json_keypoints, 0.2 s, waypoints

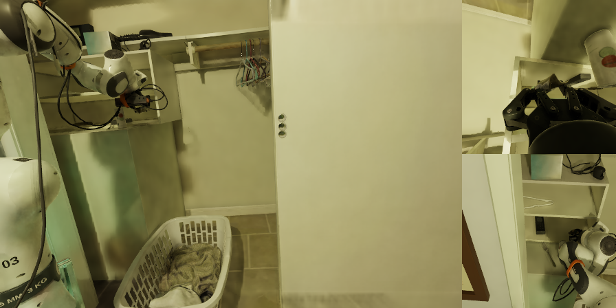R 531 -528 895, 66 -44 -61, 56 83 2, 51. Camera -593 -81 867, 70 -68 -23, -71 -70 -9
{"arm": {"points": [451.8, -475.7, 968.0, 511.0, -557.5, 894.1, 550.9, -498.9, 895.3]}}

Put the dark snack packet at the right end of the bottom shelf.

{"arm": {"points": [482.2, -497.5, 948.0, 542.4, -581.5, 877.5, 582.5, -522.9, 877.6]}}
